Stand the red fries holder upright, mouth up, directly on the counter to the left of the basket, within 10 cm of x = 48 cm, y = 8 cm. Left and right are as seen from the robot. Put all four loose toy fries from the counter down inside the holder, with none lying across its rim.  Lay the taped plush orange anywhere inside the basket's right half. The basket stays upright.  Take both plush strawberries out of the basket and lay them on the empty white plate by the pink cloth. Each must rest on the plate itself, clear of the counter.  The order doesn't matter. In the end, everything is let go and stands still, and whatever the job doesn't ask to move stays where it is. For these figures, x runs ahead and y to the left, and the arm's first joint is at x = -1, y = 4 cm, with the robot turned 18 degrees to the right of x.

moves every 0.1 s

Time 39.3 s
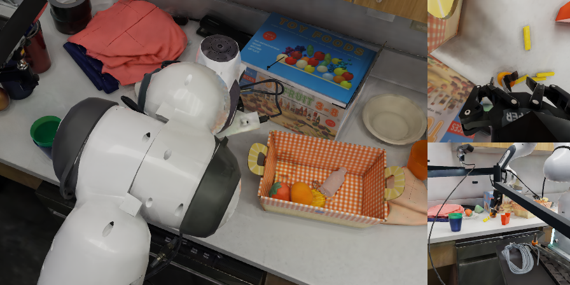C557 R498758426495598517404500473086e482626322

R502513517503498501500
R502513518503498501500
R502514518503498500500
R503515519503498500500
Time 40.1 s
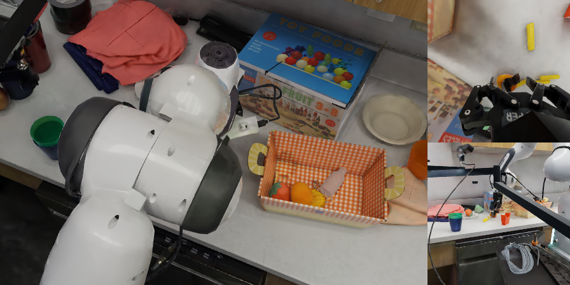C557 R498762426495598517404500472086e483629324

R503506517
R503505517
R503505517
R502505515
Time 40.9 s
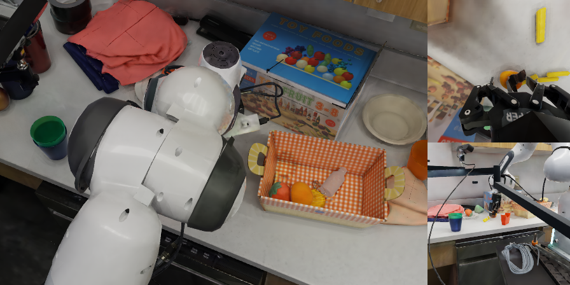C557 R499765431494598520404500472086e484632326

R499496498
R498497498
R499497497
R499497497
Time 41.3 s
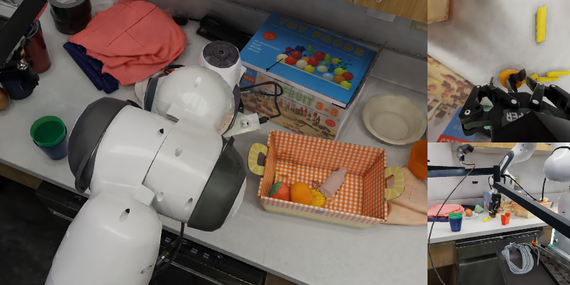C557 R499764431494598520404500472086e484632326

R500497497
R500497497
R500497497
R500497497
R500497496499500501460
R500498496499500501460
R499499496499500501460
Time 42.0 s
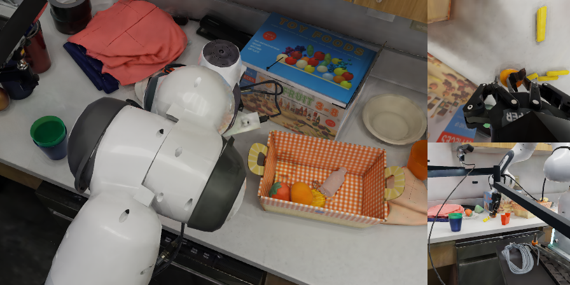C557 R499764432494598520404500471060e484632326

R499500496499500501460
R499500496499500501460
R500501496499500500460
R499501497499500500460
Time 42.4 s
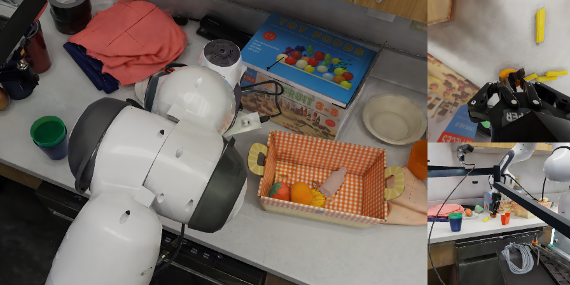C557 R499764431494598520404500471046e484632326

R499501498500500500460
R499501498
hold
hold
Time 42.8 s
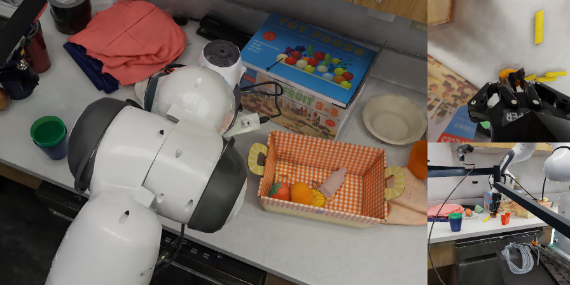C557 R499764430494598519404500471046e484632325

hold
R503485500
R506470499
R512455495
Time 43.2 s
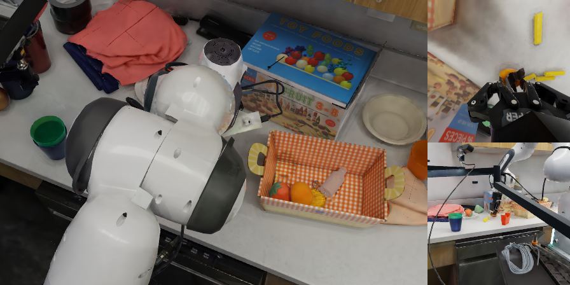C557 R500761430494598520404500471046e484630324

R516445491
R526441483499498498490
R533441476499496497490
R540444470499494496490
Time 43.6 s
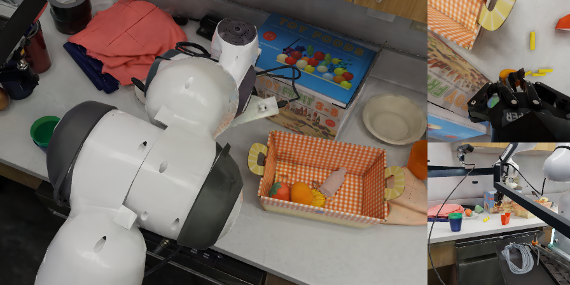C557 R508744425496598519405502468046e482621315

R544446467500494495490
R548450465500494495490
R549453465500494495490
R545464468499494496490
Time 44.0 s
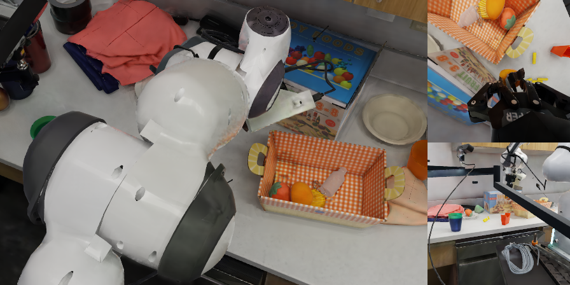C557 R524730414500598518408507462046e480614306

R540473472499495497490
R537481476499496498490
R526488486
R527493486499498499490
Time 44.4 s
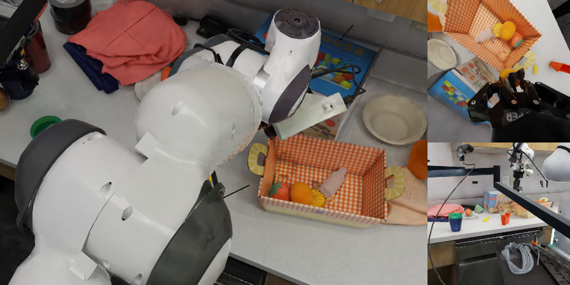C557 R535725405502599516410509458046e479611301

R531496485499498499490
R537497481498497498490
R533496486
R535499486498498498490
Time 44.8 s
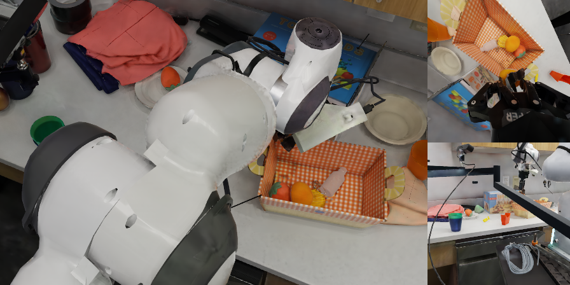C557 R543726398503599514411509455046e481611299

R536502486497497498490
R541505484496496498490
R536505490497497498490
R539511491496497498490
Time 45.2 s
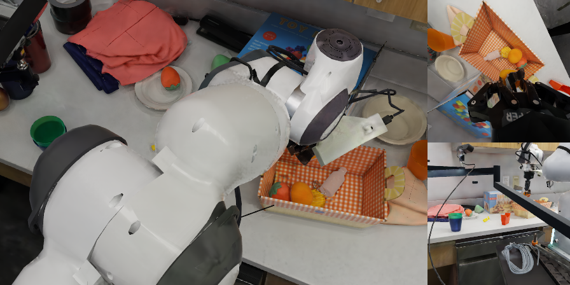C557 R551727390503599511412508453046e483612298

R541517492495496498490
R545524491493495498490
R540521496495496498490
R542524496495496498490
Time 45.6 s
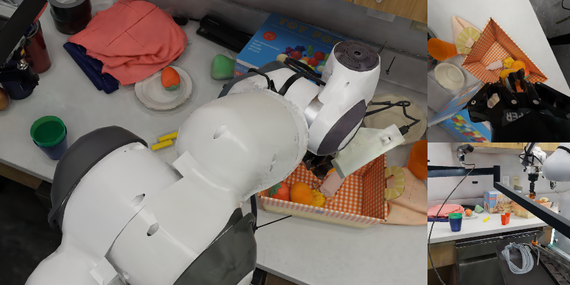C557 R558732384504600505414506449046e487614299

R543525494494495498490
R547527491493495498490
R541522495494496498490
R539528497495497498490
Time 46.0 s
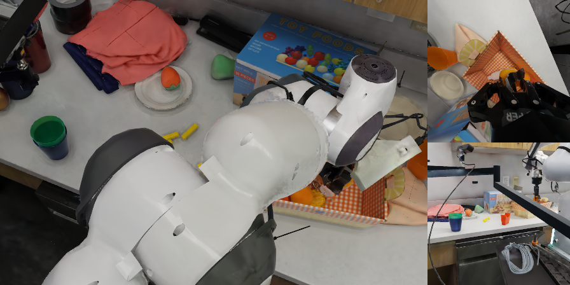C557 R567738378504600500416503445046e492618300

R536533499496497498490
R534536499496497498490
R529537502497497498490
R525535507498498497490
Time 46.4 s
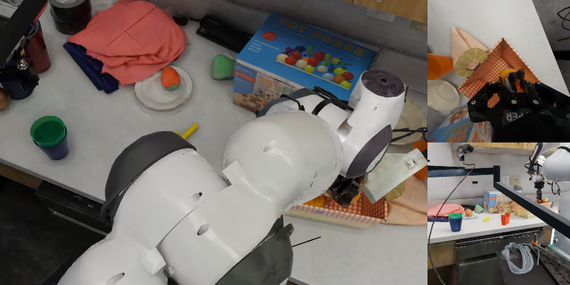C557 R571747375503600496418500443046e497623302

R521531511500499497490
R519526512500499497490
R518519512500499496490
R518516512500499496490
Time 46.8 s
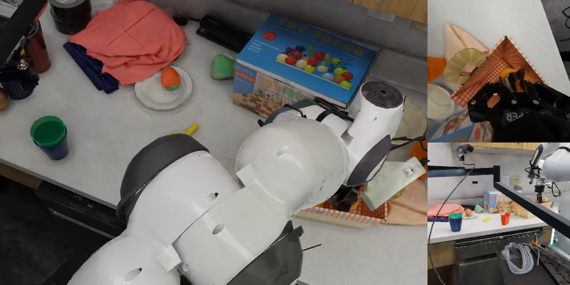C557 R572753374503600495418500443046e500626304

R517515512500499496490
R517515512500500496490
R517516512500500496490
R517517512500500496490
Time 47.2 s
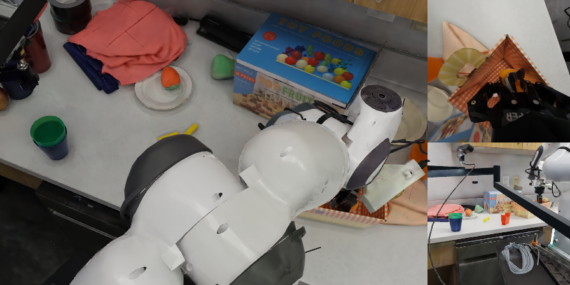C557 R572755374503600495418500443046e501627304

R516517513500500496490
R516514513500500496490
R516511513500500496490
R516508512500500496490
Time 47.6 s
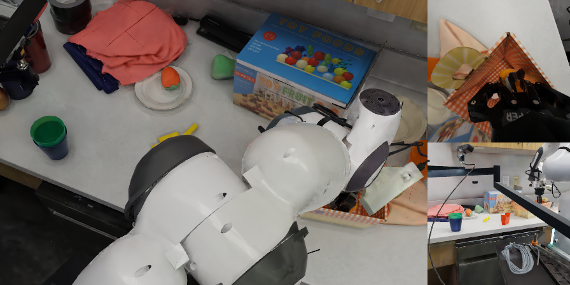C557 R572757374502600496418499443046e501628305

R517507512500500496490
R516507512500500496490
R516507512500500496490
R514507511500501496490
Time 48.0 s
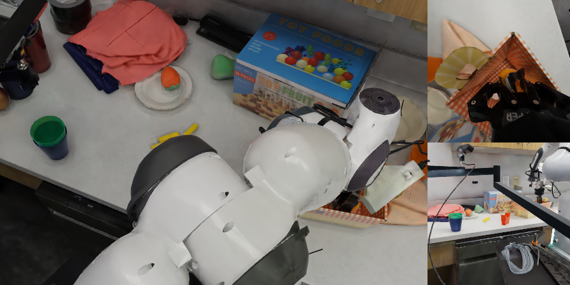C557 R574758375504600495419501442046e502629305

R511505509
R507502506
R504499503
R501496500
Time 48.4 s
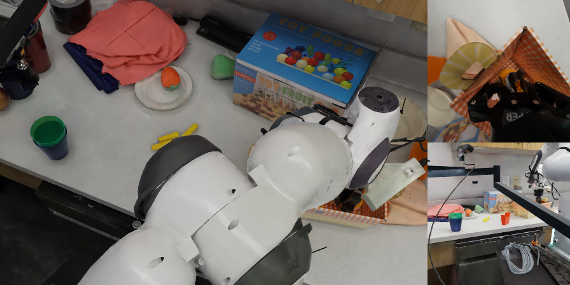C557 R577760378506600496418503443046e503632307

R499496498
R498497497
R497497497
R497497497
R497497497
R497498497
R497498497
R497498497
R497498497500500501523
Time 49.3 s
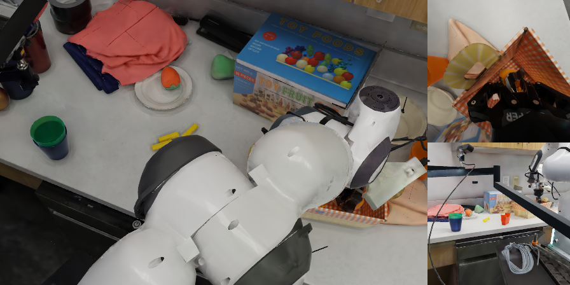C557 R577760378507600496418503443046e503632307

R497498497500500501523
R497499497500500501523
R498499497500500501515
R498500498
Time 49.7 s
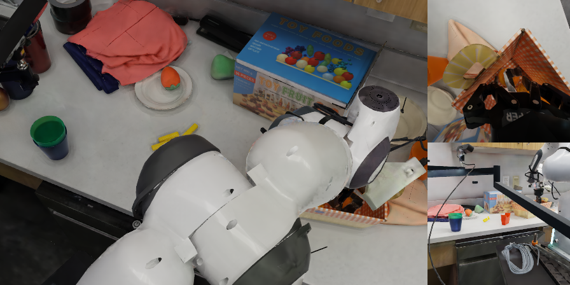C557 R577759377507600495418503443069e503631307

hold
hold
hold
hold
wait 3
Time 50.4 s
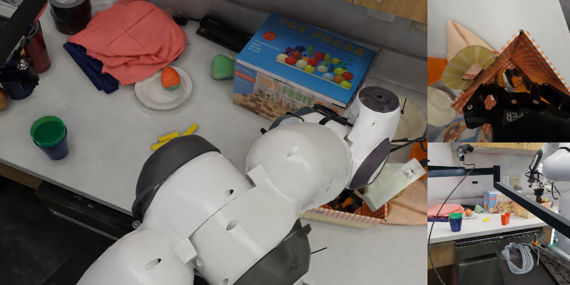C557 R576759377506600495418503443069e503631306

R499485502
R498470502
R491462504498498502500
R484459505496496503500
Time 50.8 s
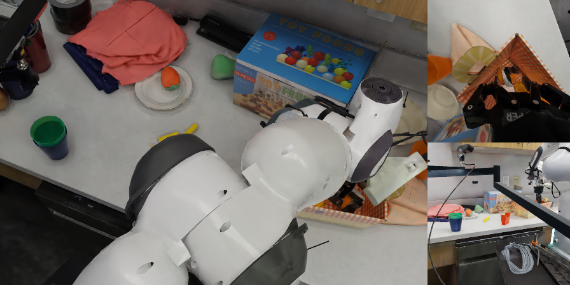C557 R575753377506600494418501442069e501628305

R477467506494493505508
R474476508493492506508
R473485509492491507508
R474490511492491508500
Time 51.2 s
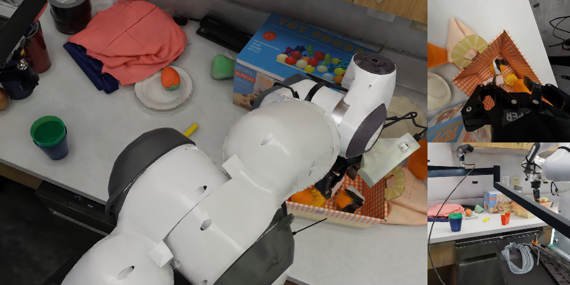C557 R566744377500599486423491437077e497624305

R475493514492491508500
R477493516492491508500
R477494517492491508500
R478496519492491508500
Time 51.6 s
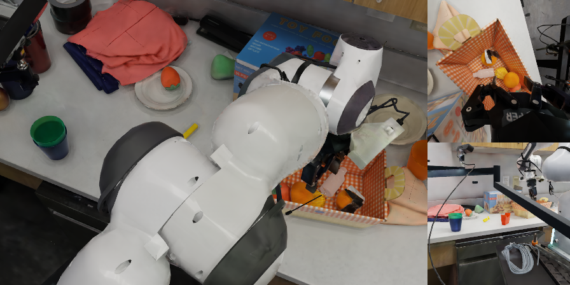C557 R557740378495597476430479432077e495625308

R479499521492491508500
R481501523492492508500
R490505520495494506500
R493506520496495506500
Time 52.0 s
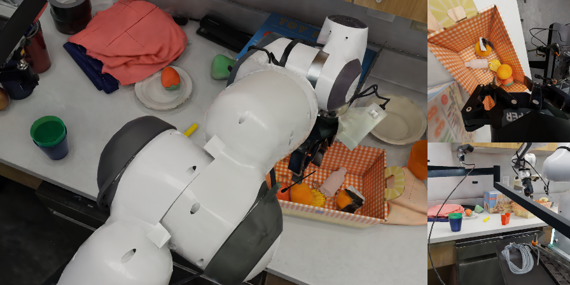C557 R549738381490594467437469429077e494627312

R494506518496495505500
R494505517496495505500
R497505516497496504500
R497507515497496503500
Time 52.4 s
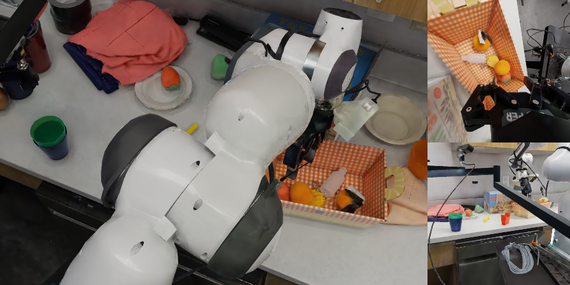C557 R546737383488592463442463428077e495629315

R498509514497497503500
R498511514497497503500
R498511514497496503500
R498512514498496502500
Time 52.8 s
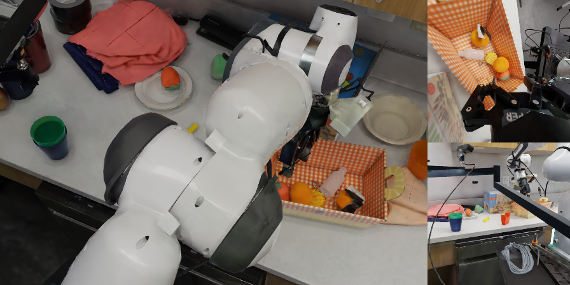C557 R543737384486590460445459427077e495631317

R499511514498497502500
R502510512498498501500
R504509511
R506508510
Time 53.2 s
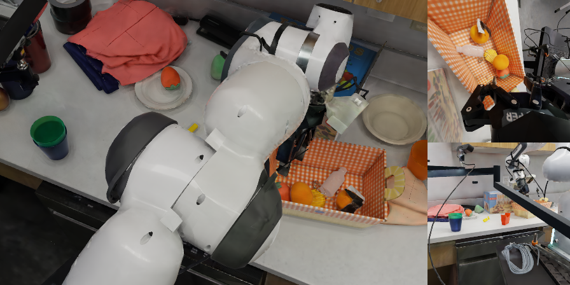C557 R541738385485589458447457427077e495633318

R507508509
R507508509
R507507508
R507505506
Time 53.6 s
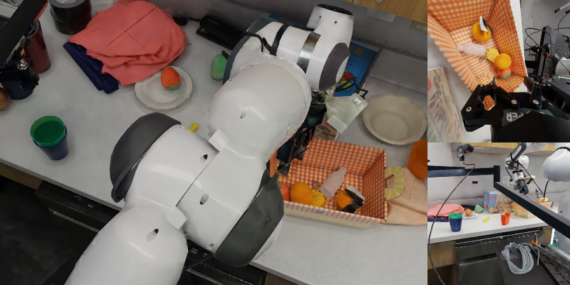C557 R542740387484589458447456427077e496635319

R506502504
R504499501
R502497499
R501497498
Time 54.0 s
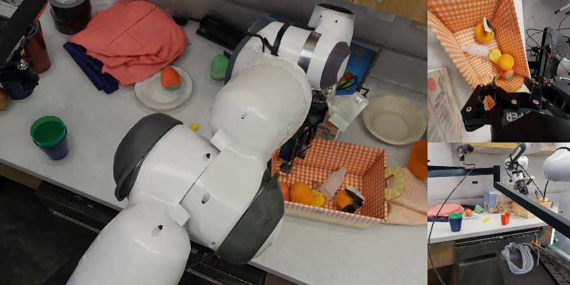C557 R543741388485589458447457427077e496637321

R500497498
R499498498
R499498498
R499498498
R499498498
R499498498
R499498498
R499498498
R499499498
R499499498
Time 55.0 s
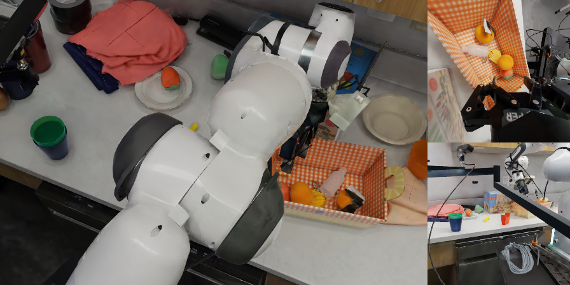C557 R543740388486589458447457427077e496637321

R498500498
R498501498
R498501498
hold
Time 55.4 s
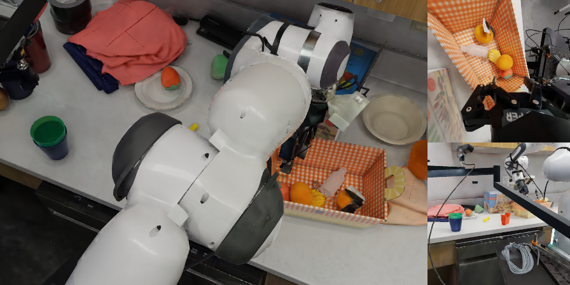C557 R543740387486589457447456427077e496636320

hold
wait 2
R501501502
R501501502
R499505501500496498494
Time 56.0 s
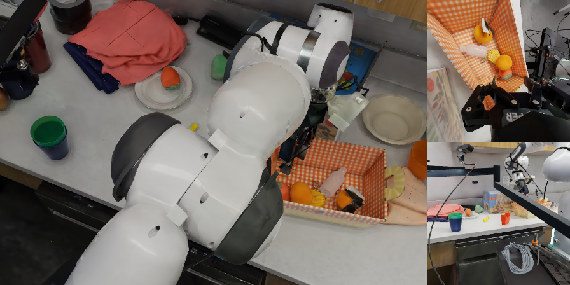C557 R543740387486589457448456427077e495636320

R496509500499491497494
R493512498498487496494
R490513498497485495500
R491513497496484494500
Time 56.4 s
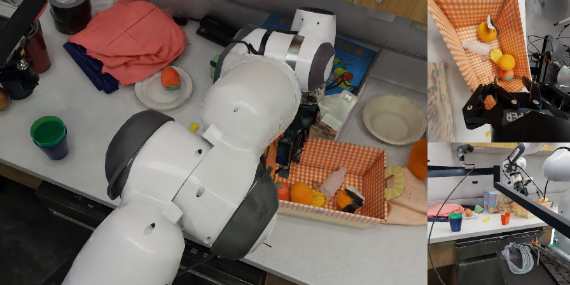C557 R541743387494589454455457422071e494635321

R492513495496484494500
R494514493497487495500
R496515492498490497500
R499518489499494498500
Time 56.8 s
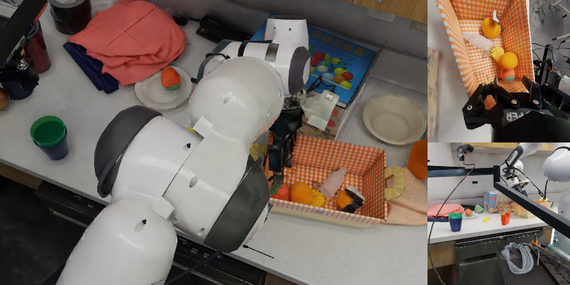C557 R539748386505587451463456418071e491634322

R502520487500496499500
R503515490
R503514491
R502512492
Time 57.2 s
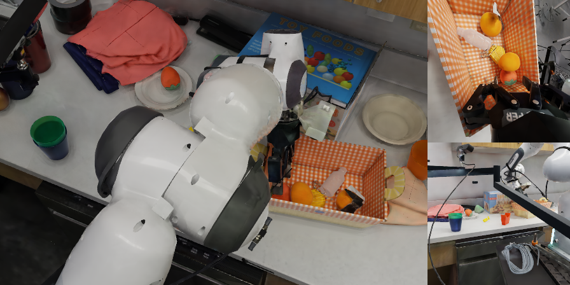C557 R539754382506587451464456418071e491634322

R502511493
R502509495
R503508495
R503508496
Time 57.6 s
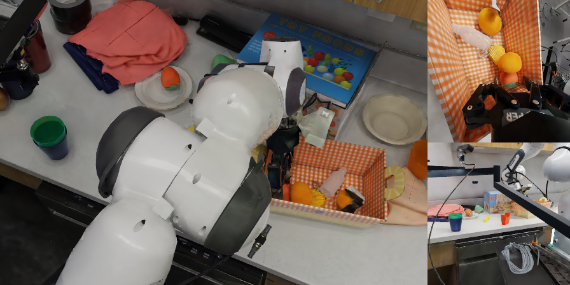C557 R539757380506587451465456418071e492634322

R503508496
R503509496
R503509496
R503508498
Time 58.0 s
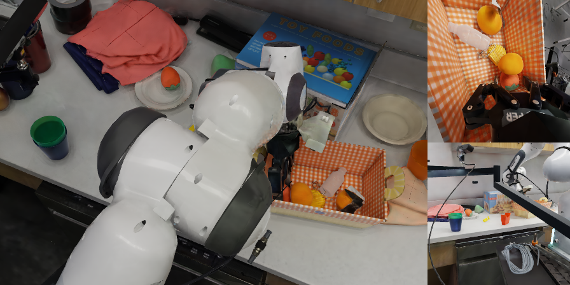C557 R539759379507587451465456417071e492634321

R502506499
R502504500
R502503501500501500460
R502503501500501500460
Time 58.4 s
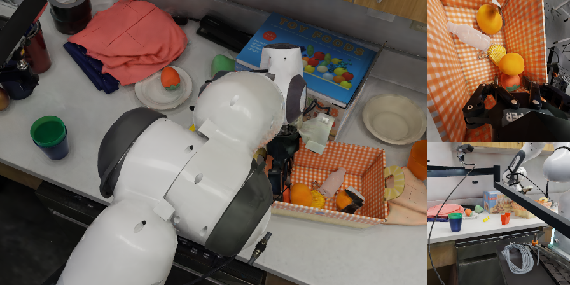C557 R539759378507587451465456417061e492634321

R502503501500501500460
R502503501500501500460
R501503501500501500460
R500503502500501500460
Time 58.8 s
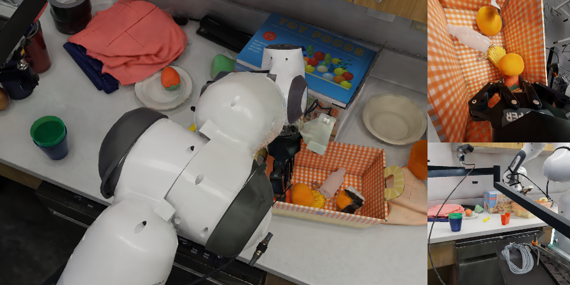C557 R540759378507587451465456417042e492634321

R499503503500501500460
R499503503
R499503503
R500502503
